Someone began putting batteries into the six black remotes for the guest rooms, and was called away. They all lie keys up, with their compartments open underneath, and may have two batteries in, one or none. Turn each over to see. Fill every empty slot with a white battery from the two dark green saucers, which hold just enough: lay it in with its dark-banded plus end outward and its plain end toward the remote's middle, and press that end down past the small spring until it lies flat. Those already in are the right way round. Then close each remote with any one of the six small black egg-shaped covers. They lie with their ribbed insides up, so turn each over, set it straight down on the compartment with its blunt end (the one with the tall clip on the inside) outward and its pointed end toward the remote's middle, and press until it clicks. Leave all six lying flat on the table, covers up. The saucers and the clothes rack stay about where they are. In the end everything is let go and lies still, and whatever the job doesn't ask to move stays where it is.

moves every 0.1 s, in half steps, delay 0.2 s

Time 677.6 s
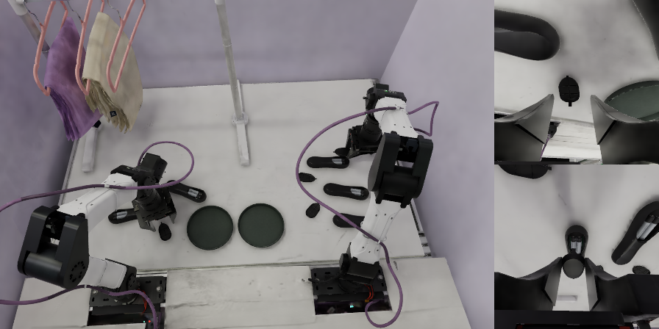C559 R581726392509600503500503400033 L432737336497600508591499541056

R499540497 L494520494
R499536497 L495514497
R499534497 L495514497
R497534493 L494514494
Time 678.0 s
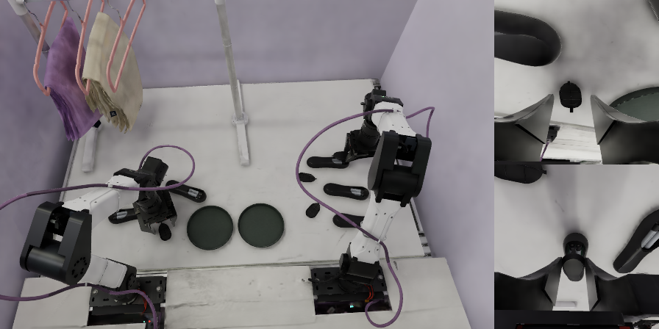C559 R581731392509600504500504400033 L432740335497600507591500541056

R497534491 L494514494
R497528491 L494510494
R497524491 L498506499
R498522492
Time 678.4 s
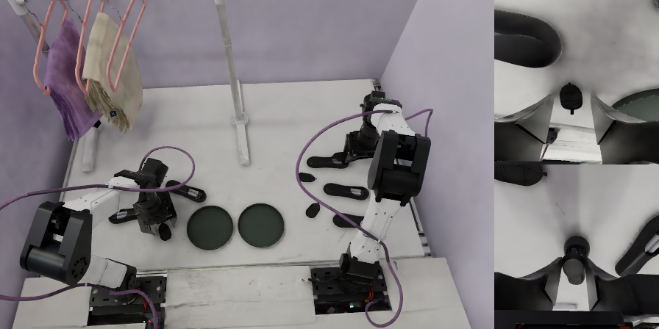C559 R581733393509599504500504400033 L432741334497600507591500541056

R497522491
R498522489
R497520491
R499512494
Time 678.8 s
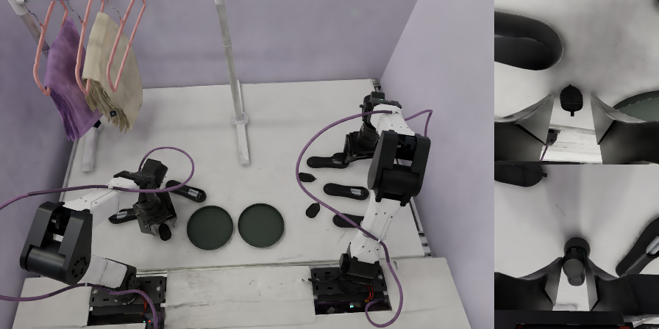C559 R581734392509599504500504400033 L432742335497600507591500541056

R500504500
hold
hold
R498500499500500500516 L499500497497500501467
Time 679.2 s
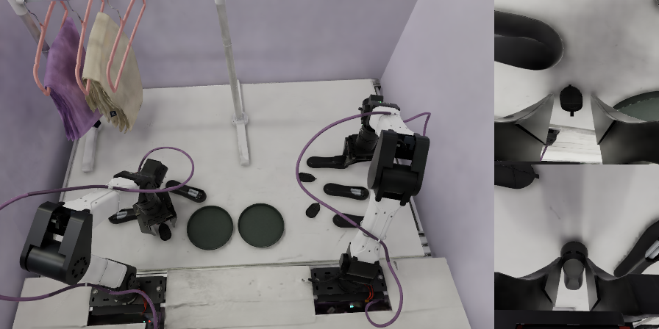C559 R581736391509600503501503400033 L432742335497600507591500542056

R498500499500500500516 L499500497497500501467
R500500500500500500513 L499500497497500501477
L498498499500500500491
L498498499500500500491
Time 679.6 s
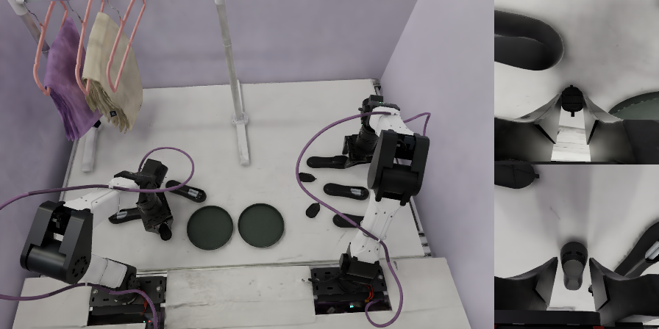C559 R581736391509600503502503400047 L432742334497600507591500542032

L498498499500500500491
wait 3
R498492499497500501500
R498484496
R492470495
R483456496497504501500
R477446502
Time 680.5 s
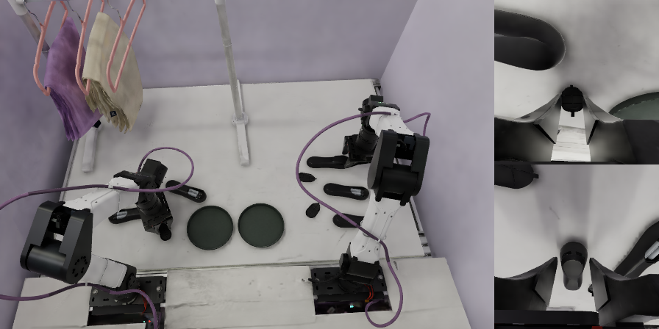C559 R581736391509600503502503400047 L431742334497600506591500543032

R470438509503506499500
R476448508504506501500
R485456505504508501500
R494462506504508501500
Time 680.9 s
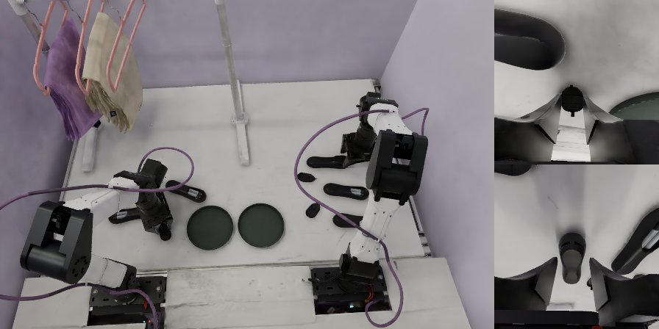C559 R578733391509600501502500400047 L431742334497600506591500543032

R497462508506506499500
R496462509507506500500
R496464509507504500500
R497468508507504500500
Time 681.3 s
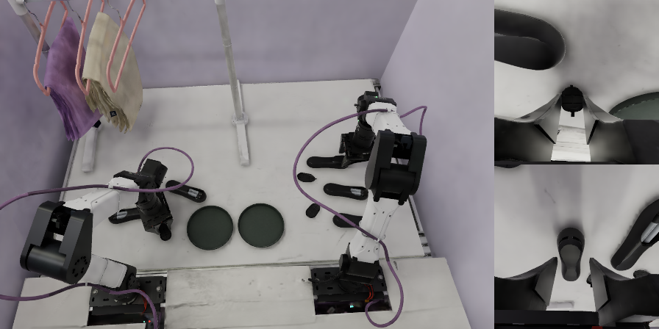C559 R577732390509600499501499400047 L431742334497600506591500543032

R497476505
R496488502
hold
R497506501
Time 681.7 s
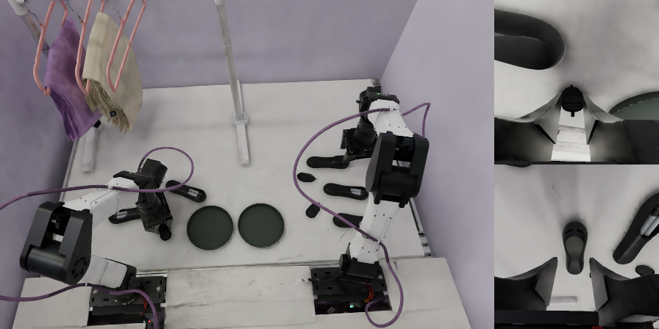C559 R577728391509600503499503400047 L431742334497600507591500543032

R499506502
R499506502
R499506502
R499506502
R499506502
R499506502
R499506502
R499506502
R499506502
R500506500
R500504500
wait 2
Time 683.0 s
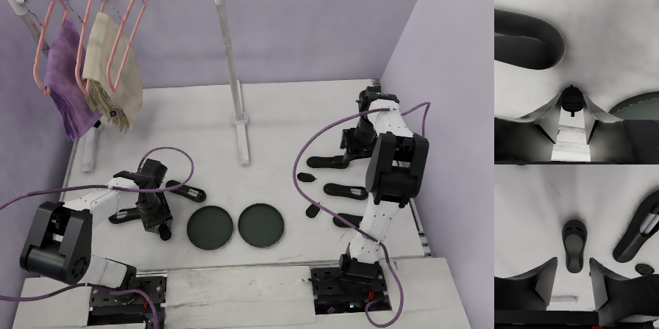C559 R577727391509600502498502400047 L431742334497600507591500543032

hold
hold
hold
R500500500500500500460
R500500500500500500460
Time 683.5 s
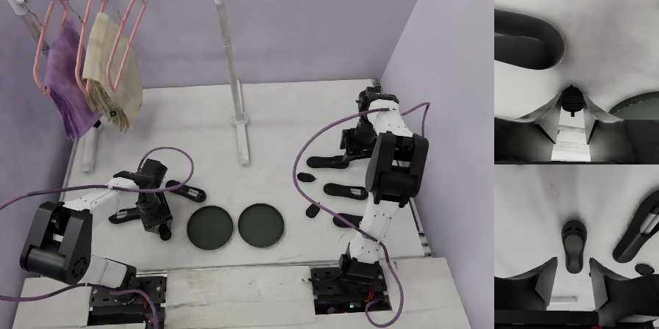C559 R577728391509600502498502400047 L431742334497600507591500543032

R500500500500500500464
R500500500500500500493
hold
hold
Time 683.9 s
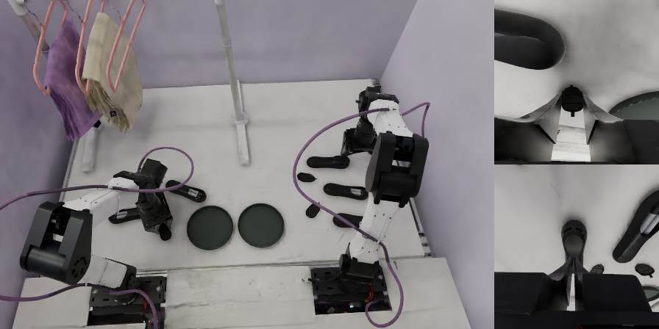C559 R577728391509600502498502400001 L431742334497600507591500543032

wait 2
R502506501
R502512501
R500526500
R501536498
R501540498
R501544491
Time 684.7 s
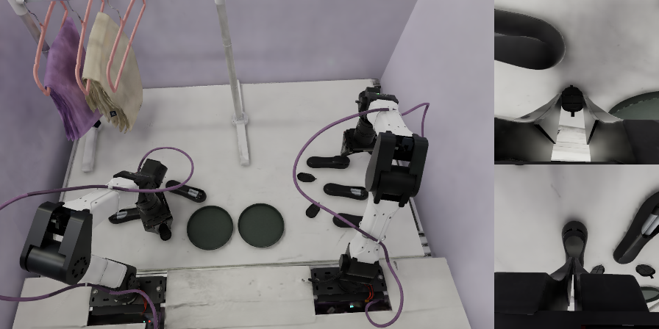C559 R577729392509600502498502400000 L431742334497600507591500542032

R499544490
R500544488
R499552483494500501500
R497562475490500501500
